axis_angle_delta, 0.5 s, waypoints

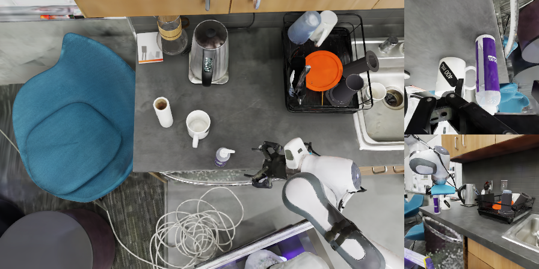R 368 -75 144, 44 52 -73, -76 65 1, 88. Camera 298 128 1107, 22 -10 -97, -38 -92 0

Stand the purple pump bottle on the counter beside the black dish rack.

position: 6.2 7.1 -4.6; rotation: 0.43 -0.90 0.01 1.8
